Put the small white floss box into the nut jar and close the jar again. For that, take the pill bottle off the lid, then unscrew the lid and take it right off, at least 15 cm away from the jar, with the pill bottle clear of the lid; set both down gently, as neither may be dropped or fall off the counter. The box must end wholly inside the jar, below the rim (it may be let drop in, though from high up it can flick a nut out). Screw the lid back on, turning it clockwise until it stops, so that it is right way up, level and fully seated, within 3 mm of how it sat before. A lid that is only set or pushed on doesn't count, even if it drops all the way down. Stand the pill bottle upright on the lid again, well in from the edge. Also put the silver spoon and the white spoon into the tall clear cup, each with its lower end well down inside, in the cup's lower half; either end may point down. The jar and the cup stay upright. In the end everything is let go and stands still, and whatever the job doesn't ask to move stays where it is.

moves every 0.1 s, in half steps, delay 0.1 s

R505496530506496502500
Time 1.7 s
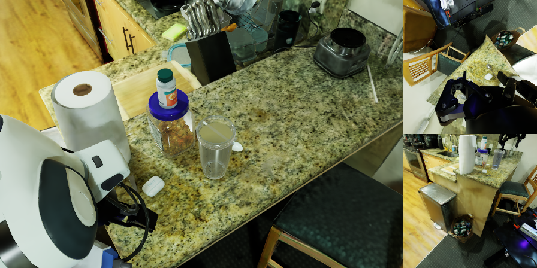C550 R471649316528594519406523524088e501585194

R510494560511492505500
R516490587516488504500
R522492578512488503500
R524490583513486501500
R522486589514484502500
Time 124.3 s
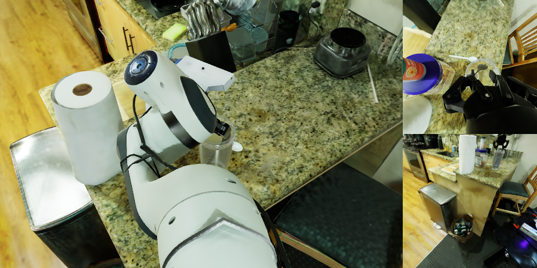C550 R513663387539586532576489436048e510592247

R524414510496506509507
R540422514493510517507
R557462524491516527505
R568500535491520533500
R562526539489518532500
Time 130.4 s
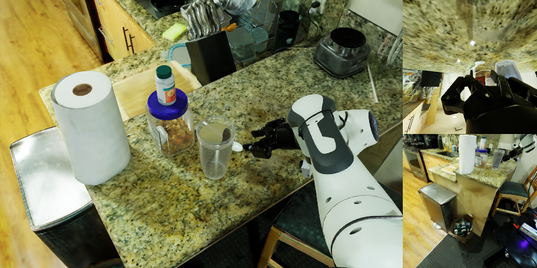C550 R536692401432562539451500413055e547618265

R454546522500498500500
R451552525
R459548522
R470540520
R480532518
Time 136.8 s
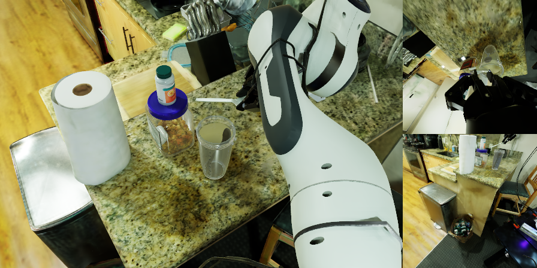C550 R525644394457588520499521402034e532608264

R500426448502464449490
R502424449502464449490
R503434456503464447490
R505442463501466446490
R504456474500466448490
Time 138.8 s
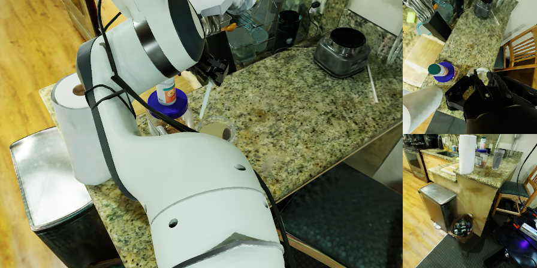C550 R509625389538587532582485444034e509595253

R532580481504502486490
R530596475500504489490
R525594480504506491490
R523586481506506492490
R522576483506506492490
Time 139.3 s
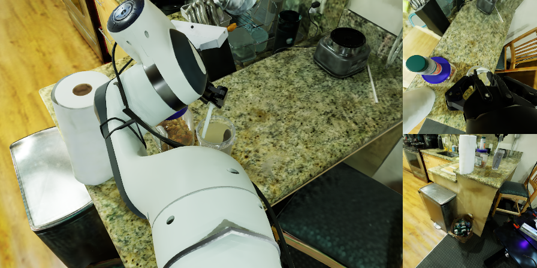C550 R510643389540586532583481447034e510593250

R522562483506506492490
R521548485506504492490
R521536487506504492490
R521518487507504494490
R520510489507504494490
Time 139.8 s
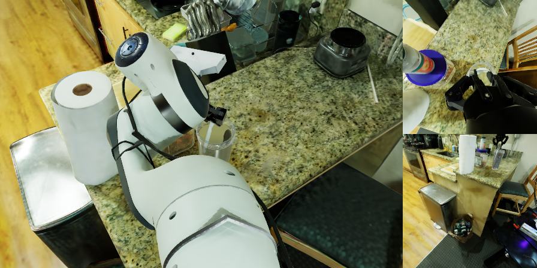C550 R511657388540586531582481447034e510593250

R519506491507504494490
R519506491508504492490
R518506492506506492490
R518506492505506493490
R516506494507504494490
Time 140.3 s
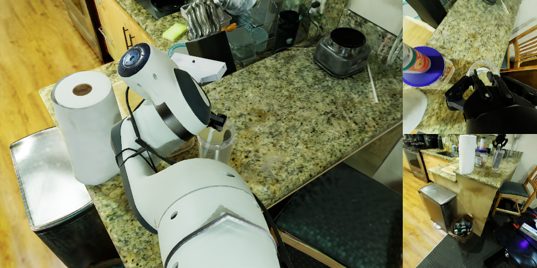C550 R511661388541586531582481446034e510593249

R517506496507504494490
R517502496507504494490
R517496496505504493490
R517492496505504493490
R516488498507504494490
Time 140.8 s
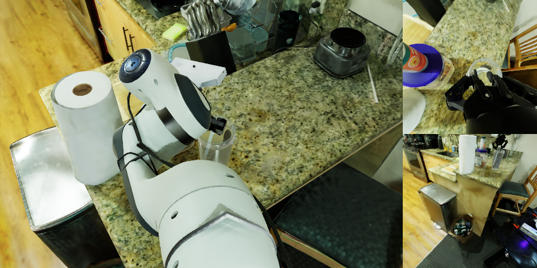C550 R511664387541586531582481446034e511593249

R516488498507504494490
R516488498507504494490
R512490496505502493490
R509492495
R504494495
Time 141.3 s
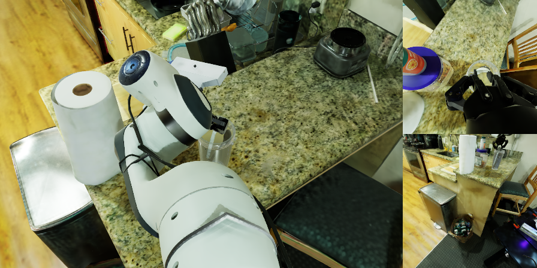C550 R513663388543584532581480445034e510593249

R502498496
hold
hold
hold
hold
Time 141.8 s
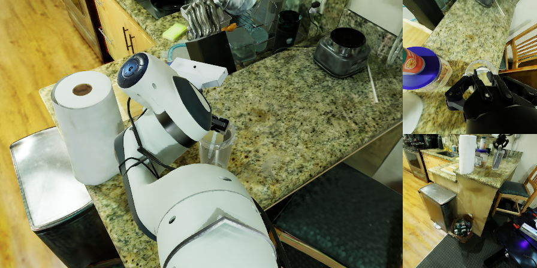C550 R513662387544584533581480445034e510592248

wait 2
R499500502499500502514
R499500502499500502514
R499500502499500502514
R498500504499500502507
hold
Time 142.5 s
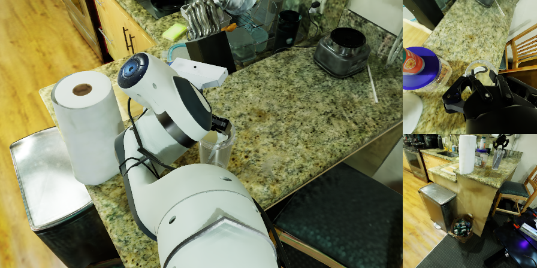C550 R513662387544584533581480444048e510592248

hold
hold
hold
hold
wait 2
R498464499
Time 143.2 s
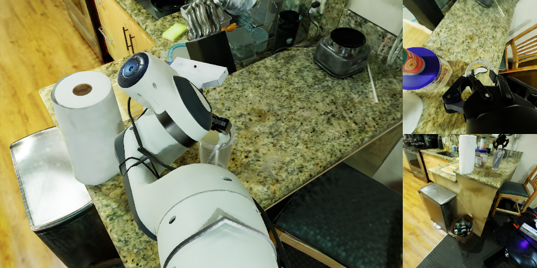C550 R513662387544583533581480444048e510592248

R496428498
R498396488498500499540
R499380471496500498540
R496378453494500498537
R495382439494498498528
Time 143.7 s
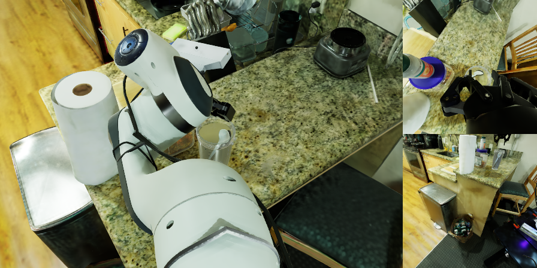C550 R514648388543583535581482443065e510591246

R495420448493498497518
R497458460493498497509
R499488471493500497500
R499506480493500497500
R501508483492500499500
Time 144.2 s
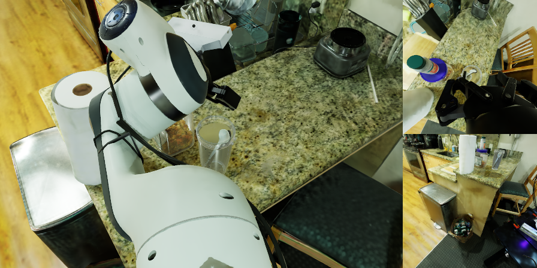C550 R513635383543583535581482444088e508589241

R501508483492500499500
R499506487
R499504491
R500500496
hold
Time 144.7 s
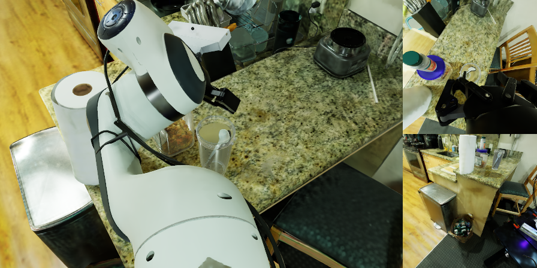C550 R513636381544584532580480444088e508589241

hold
R504498500
hold
hold
hold
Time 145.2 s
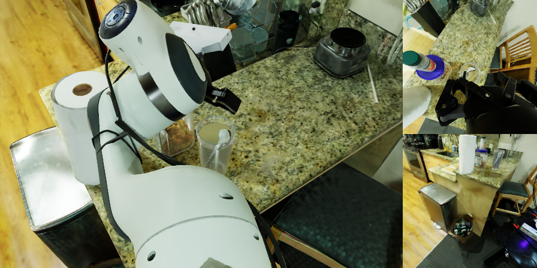C550 R513636381544584532580480444088e508589241

hold
hold
hold
hold
hold
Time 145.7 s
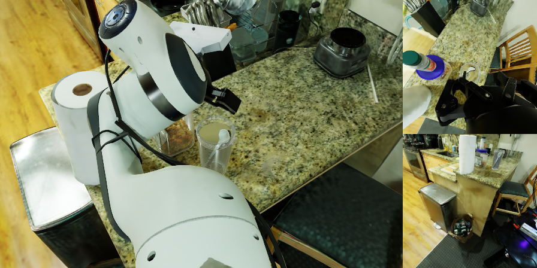C550 R513636381543584532580480444088e508589241

hold
hold
hold
hold
hold
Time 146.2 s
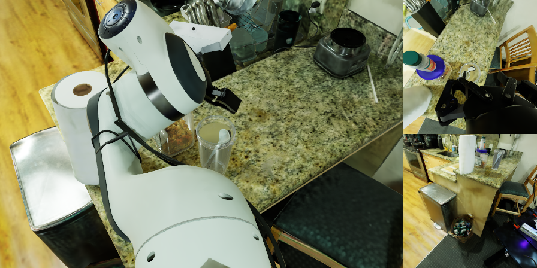C550 R513636381544584532580480444088e508589241

hold
hold
hold
hold
hold
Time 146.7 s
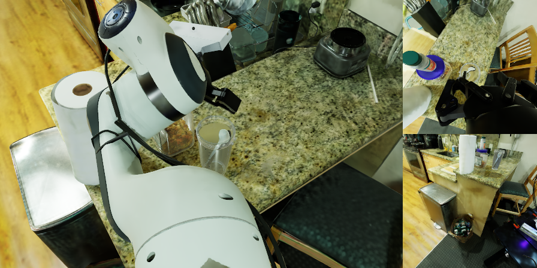C550 R513636381544584532580480444088e508589241

done
